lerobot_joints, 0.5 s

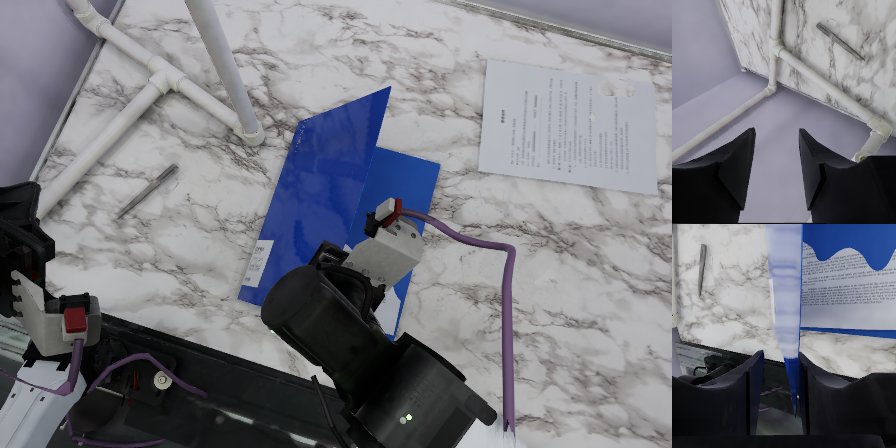R joints 66 84 71 -39 18 70, 175 39 182, 50 40 -77, -4 -88 -48, 32. L joints 11 36 66 -77 16 106, 161 323 280, 69 -14 -71, -70 13 -71, 41. Camera 129 -11 748, 23 7 -97, 29 -96 0
{"right_j1.pos": 66.2, "right_j2.pos": 84.2, "right_j3.pos": 70.5, "right_j4.pos": -39.3, "right_j5.pos": 18.1, "right_j6.pos": 69.9, "right_grip.pos": 35, "left_j1.pos": 11.3, "left_j2.pos": 35.8, "left_j3.pos": 66.3, "left_j4.pos": -77.4, "left_j5.pos": 16.2, "left_j6.pos": 105.9, "left_grip.pos": 45}

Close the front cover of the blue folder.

{"right_j1.pos": 46.2, "right_j2.pos": 76.9, "right_j3.pos": 55.1, "right_j4.pos": -30.0, "right_j5.pos": -16.0, "right_j6.pos": 55.1, "right_grip.pos": 34, "left_j1.pos": 11.3, "left_j2.pos": 35.8, "left_j3.pos": 66.3, "left_j4.pos": -77.4, "left_j5.pos": 16.1, "left_j6.pos": 105.9, "left_grip.pos": 44}
